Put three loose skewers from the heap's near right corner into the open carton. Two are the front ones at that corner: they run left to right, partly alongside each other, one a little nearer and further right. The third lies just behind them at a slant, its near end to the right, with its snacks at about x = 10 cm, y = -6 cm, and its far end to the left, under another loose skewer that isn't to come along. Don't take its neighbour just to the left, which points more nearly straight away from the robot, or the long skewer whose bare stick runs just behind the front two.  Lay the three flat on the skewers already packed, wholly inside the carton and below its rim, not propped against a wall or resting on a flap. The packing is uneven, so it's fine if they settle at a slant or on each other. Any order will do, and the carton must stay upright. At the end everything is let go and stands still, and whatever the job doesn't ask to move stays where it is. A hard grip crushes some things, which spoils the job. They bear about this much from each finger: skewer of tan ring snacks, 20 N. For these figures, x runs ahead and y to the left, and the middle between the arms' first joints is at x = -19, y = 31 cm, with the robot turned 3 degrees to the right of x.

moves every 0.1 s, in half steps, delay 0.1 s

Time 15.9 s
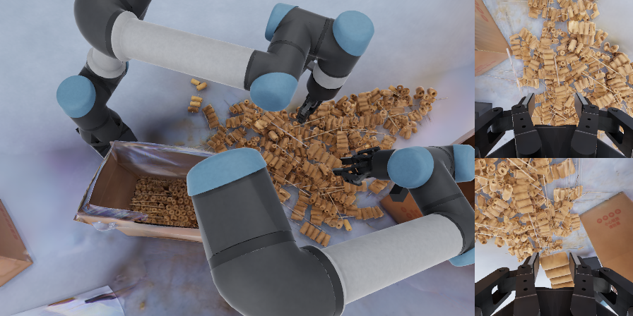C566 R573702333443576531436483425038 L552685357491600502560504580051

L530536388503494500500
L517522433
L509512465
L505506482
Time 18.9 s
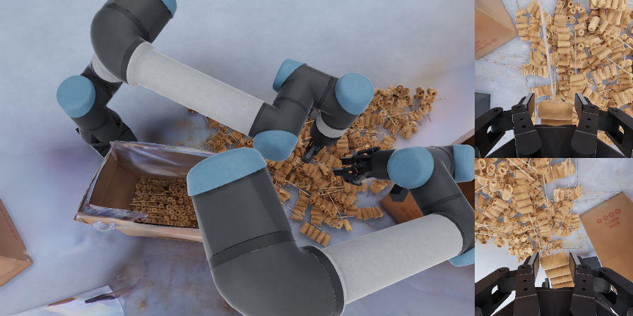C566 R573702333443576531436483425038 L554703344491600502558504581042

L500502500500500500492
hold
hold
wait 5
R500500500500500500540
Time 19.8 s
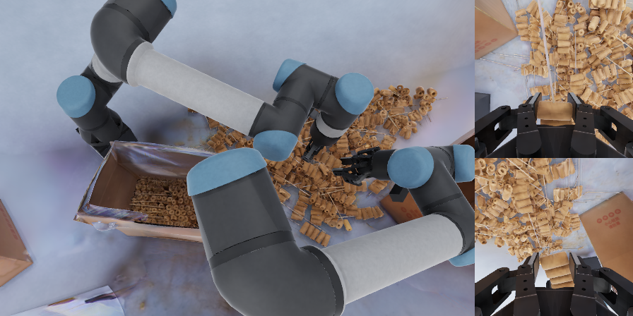C566 R573702333443576531436483425038 L554703344491600502558504581035

R500500500500500500540
R500500500500500500540
R500500500500500500540
R500500500500500500538
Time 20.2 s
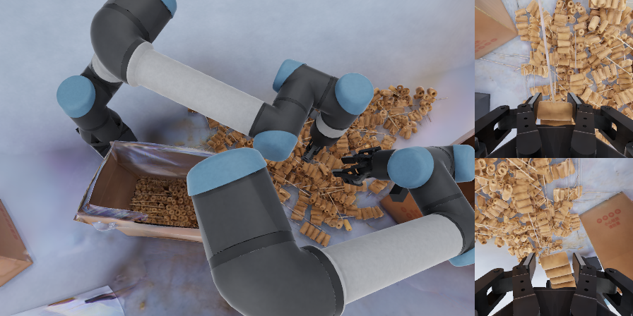C566 R573702333443576531436483425061 L554703344491600502558504581033

R500500500500500500523
R500500500500500500509
R500500500500500500507
hold
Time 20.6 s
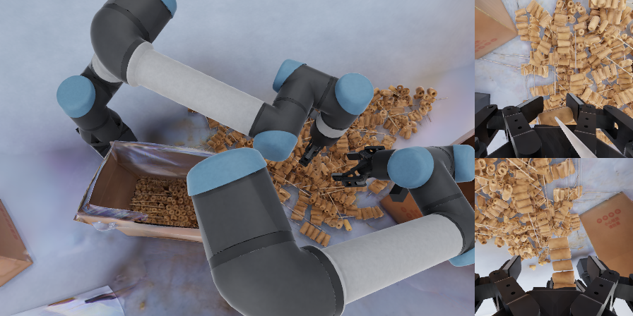C566 R573702333443576531436483425084 L554703344491600502558504581034

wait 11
R503508497
R513528488499498496500
R528558474499498490500
R543594458496498484500
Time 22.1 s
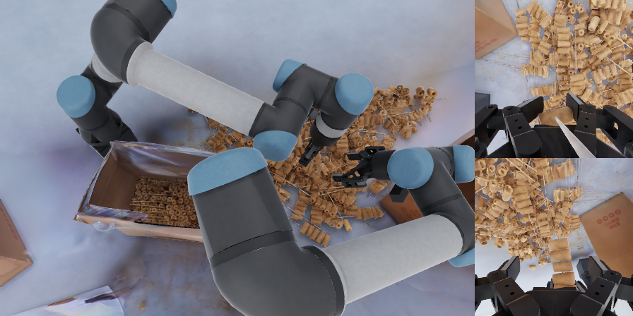C566 R574704332444577530436483425084 L554703344491600502558504581034

R555630439495498480500
R560658420493498474500
R559680402491498470500
R553690389490498468500
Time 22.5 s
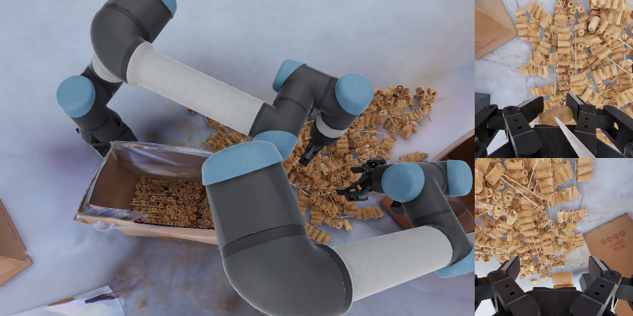C566 R581723323452583528435488425084 L554703344491600502558504581034

R541692379486498467500
R525684374484498468500
R511670373483498470500
R497650378481498471500
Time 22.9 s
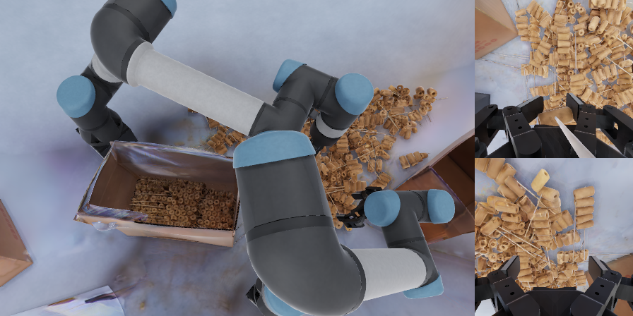C566 R585743310462590523435492425084 L554703344491600502558504581034

R485628386481498474500
R477604401483500478500
R475580420487500482500
R480556443489500488500
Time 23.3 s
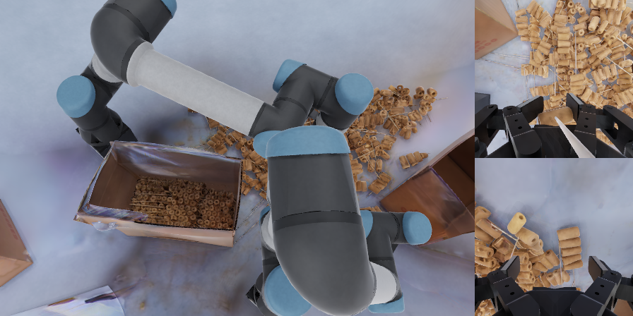C566 R584758297472595516434493425084 L554703344491600502558504581034

R485534463493500493500
R491518478496500496500
R495510488
R497504494
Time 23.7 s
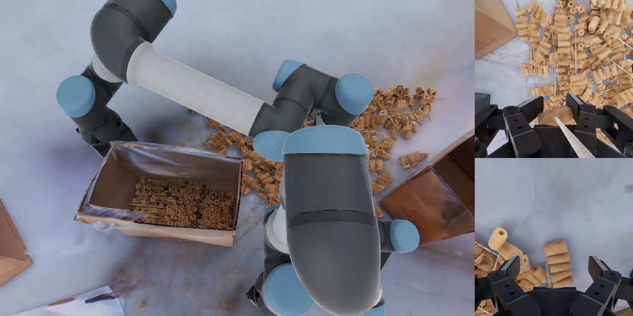C566 R582762293474596514434493425084 L554703344491600502558504581034

hold
hold
hold
L495494494
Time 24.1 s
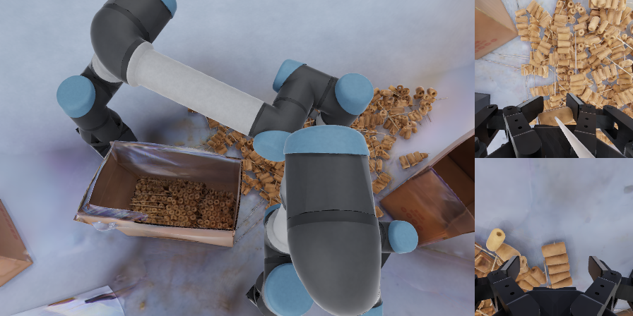C566 R582762292475596514434493425084 L554703344491600502558504581034

L478482479503496497500
L454464458506492495500
L418440434509486492500
L382420413510482488500
L346402400511476482500
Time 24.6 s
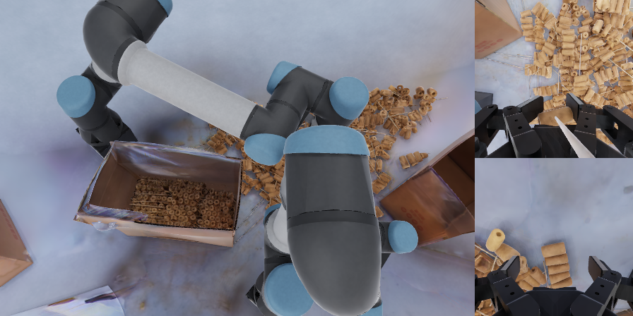C566 R582762292475596513434493425084 L548699339493600504555500584034

L313392394511472476500
L288388399510468472500
L329414426507474478500
L317418437504472475500
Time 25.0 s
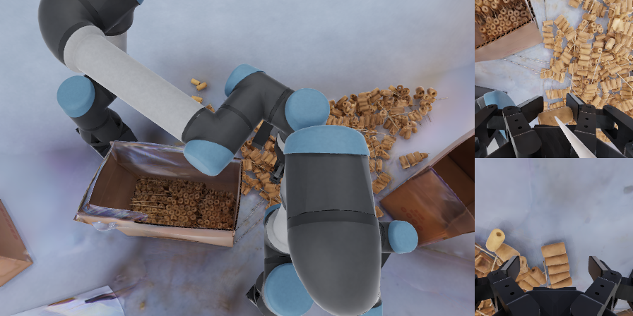C566 R582762292475596513434493425084 L526686326501600509544492589034

L304426449501470472500
L284428460498466469500
L273436475494464467500
L275450492490462466500
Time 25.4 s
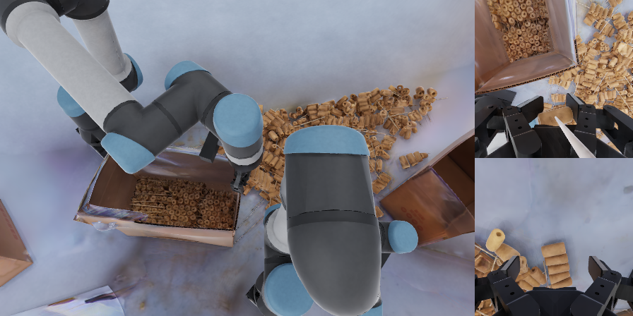C566 R582762292475596513434493425084 L502677320512599510531487594034

L289464507486464467500
L309480520484466468500
L336492528483470472500
L366502531483474475500
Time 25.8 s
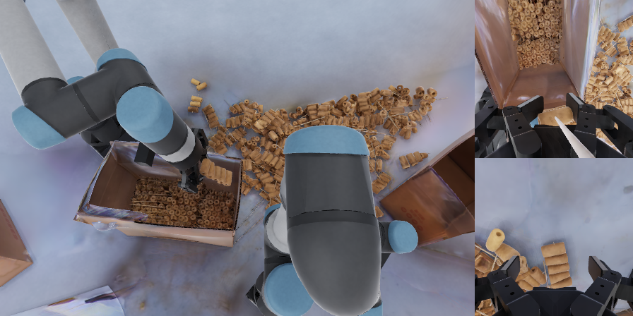C566 R582762292475596513434493425084 L477673320524597508515489598034

L394506529485478481500
L427508524488484487500
L453506516492490491500
L474504510495494494500
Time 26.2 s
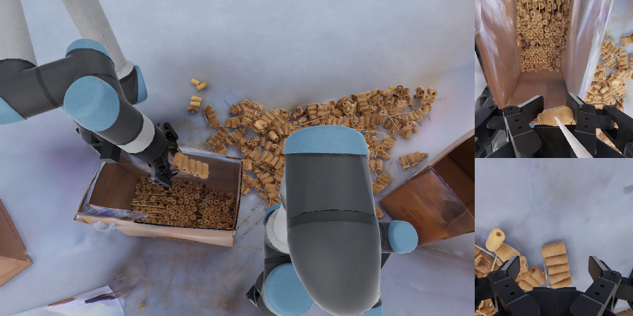C566 R582762292475596514434493425084 L465674323530595505505493600034

L486502505
L493502504
L497500503
hold
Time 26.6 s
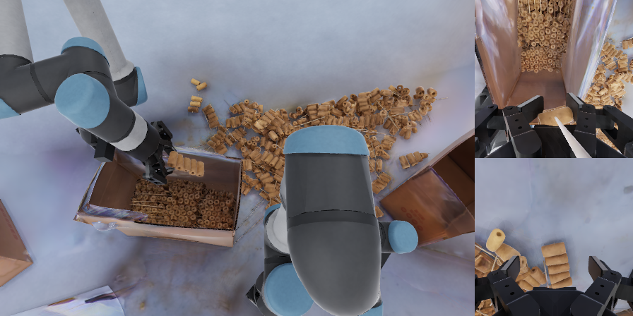C566 R582762292475596514434493425084 L464674324532595504504495600034

hold
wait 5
L500518494501502501500
L501568480507508502500
L500638467515514502500
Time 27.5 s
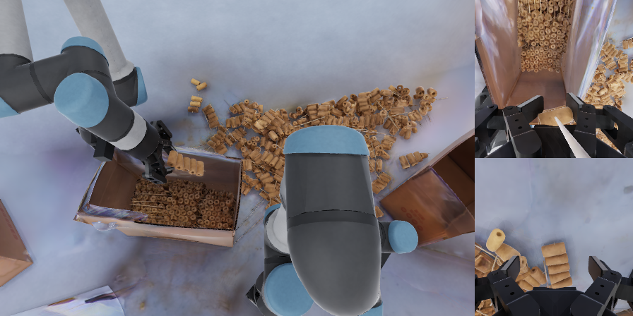C566 R582762292475596514434493425084 L464675324532595504504495600034

L496712463524522505500
L487772474529530505500
L486726485525524504500
L477742508528528504500
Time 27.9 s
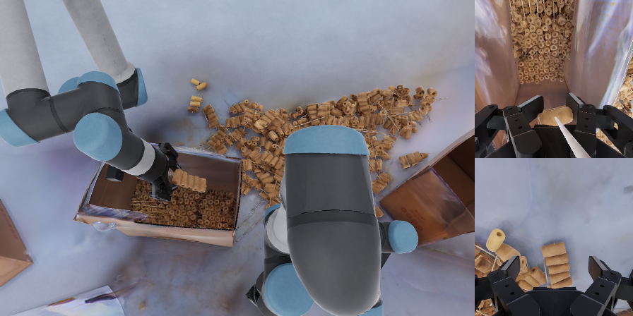C566 R582762292475596514434493425084 L463704319531595511515484598034

L470736530528528504500
L467724544528526504500
L470684547522522504500
L477624537517516504500
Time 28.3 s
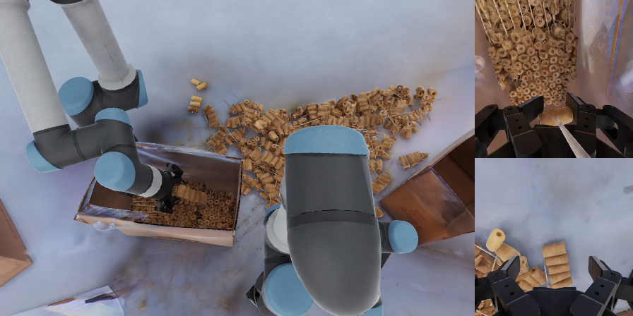C566 R582762292475596514434493425084 L460727322531594517525475594034

L486574526510510502500
L492538515506506500500
L495520507
L498510504
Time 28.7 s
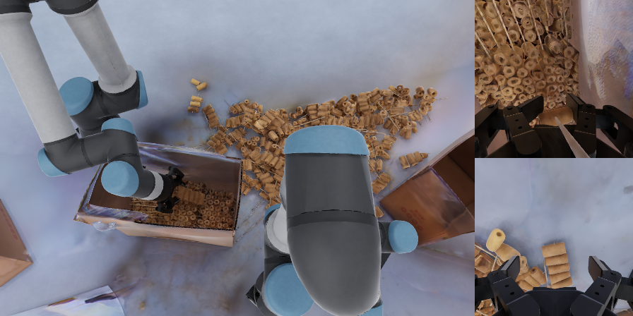C566 R582762292475596514434493425084 L458736325531593519529472592034

L499506501
hold
hold
hold
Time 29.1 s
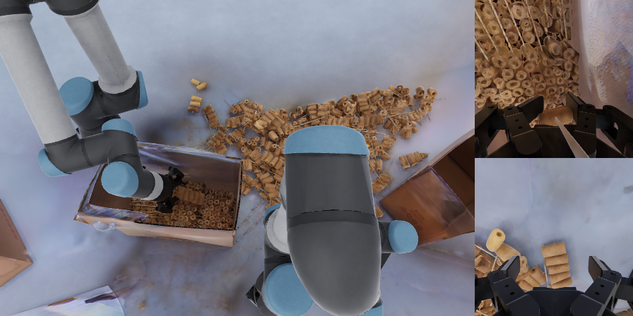C566 R582762292475596514434493425084 L458737325531593520529471591034

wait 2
L492516500502488509500
L476548500505466523500
L467564500507456529500
L473556500506460524500
L480540499505472517500
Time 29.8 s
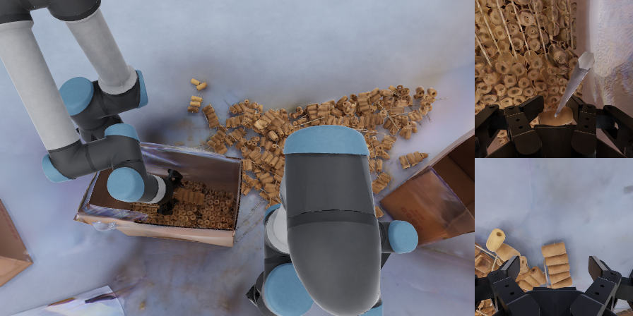C566 R582762292475596514434493425084 L455743326519595525519471594034

L489522500502482509500
L494510500501490504500
L499504499
hold
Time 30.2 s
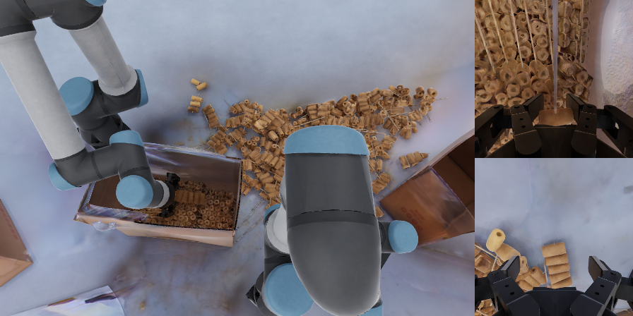C566 R582762292475596514434493425084 L454745325515595527515471594034

hold
hold
hold
hold
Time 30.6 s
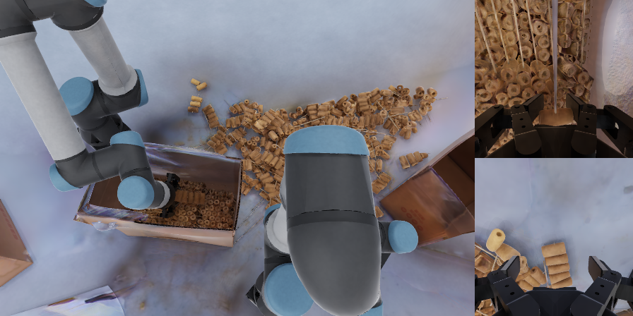C566 R582762292475596514434493425084 L454745325515595527514471595034

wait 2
R500500500500500500464 L500500500500502500518
R500500500500500500464 L500500500500502500518
R500500500500500500464 L500500500500502500518
L500500500500500500518
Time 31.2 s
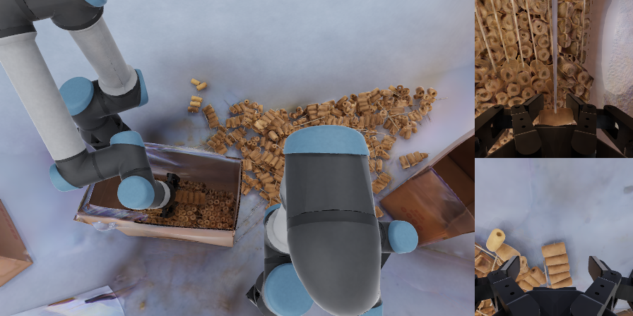C566 R582762292475596514434493425075 L454745325515595527514471595043

R500500500500500500473 L500500500500500500509
R500500500500500500488
hold
hold
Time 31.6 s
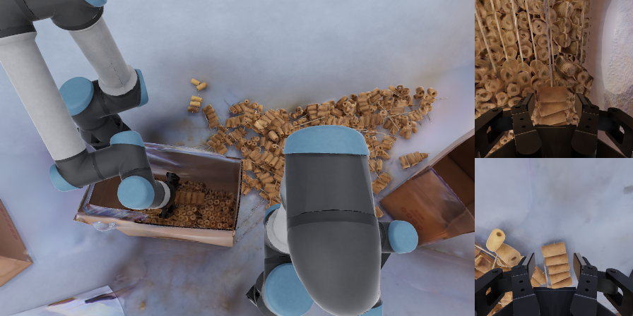C566 R582762292475596514434493425048 L454745325515595527514471594052

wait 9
L502486496497500503500
L505448485494500508500
L511390474487500518500
L514322468478500526500
L514258474469502531500
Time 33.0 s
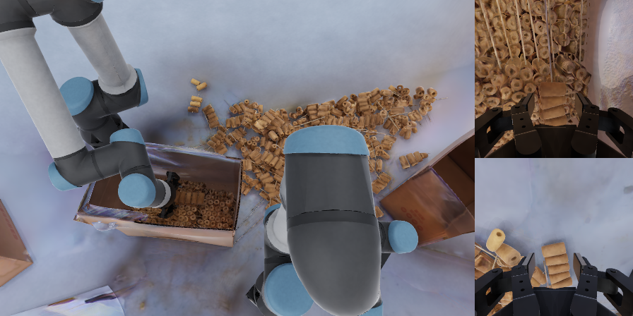C566 R582762292475596514434493425048 L455734323509597523516476596052

L509294483475502526500
L504264502471502527500
L494252520468504524500
L486252532469504523500
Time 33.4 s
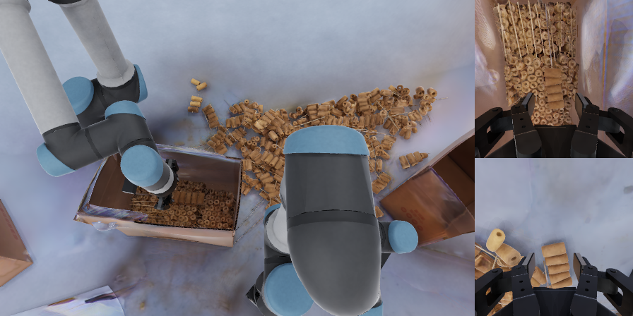C566 R582762292475596514434493425048 L456710321499599513518488598052

L484288536472504517500
L486350529481502512500
L491408519487502507500
L494450511493500504500
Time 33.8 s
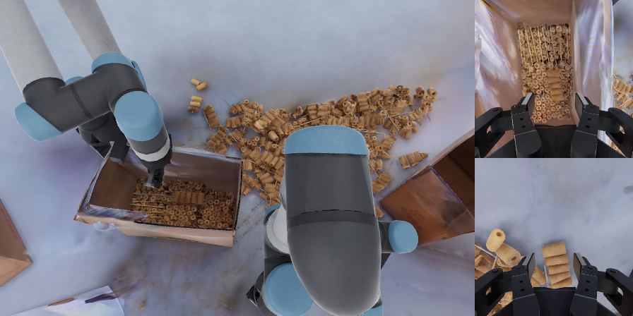C566 R582762292475596514434493425048 L454687325492600502520500598052

L497476506
L500488503
L501494501
L501496501
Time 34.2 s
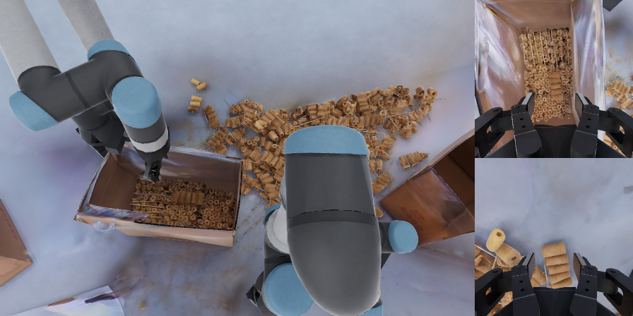C566 R582762292475596514434493425048 L454684326491600501520501598052

hold
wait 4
R500508500
R497526503
R493550507
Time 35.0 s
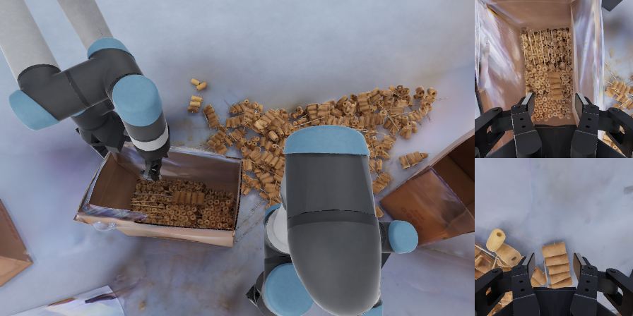C566 R582763292475596514434493425048 L454684326491600500520502598052

R484570509
R478576512499502499500
R477566510
R480546508
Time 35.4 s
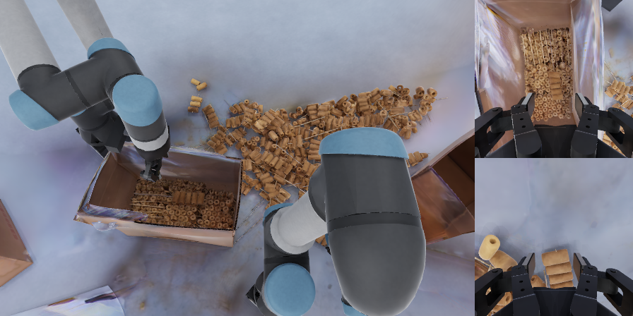C566 R580772294476596513434494425048 L454684326491600500520501598052

R484528506
R489516502
R491508502
R493504501
